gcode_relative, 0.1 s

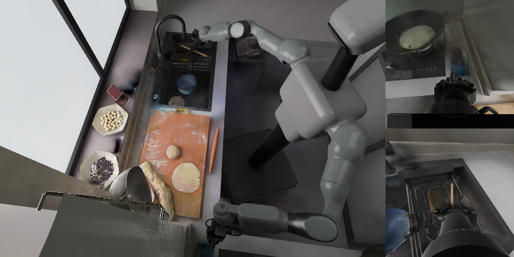R 350 -920 179, 24 -44 -86, -66 -73 19, 10. L 578 466 254, 21 44 -87, 90 -44 0, 29. Camera 660 370 1468, -10 -41 -90, -97 24 0

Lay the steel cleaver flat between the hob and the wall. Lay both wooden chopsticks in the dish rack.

T1 G91 G1 X0.3 Y0.0 Z-7.6 A0.0 B0.0 C0.0 S0.0
T2 G91 G1 X2.5 Y3.8 Z-10.3 A0.0 B-0.1 C0.2 S0.0
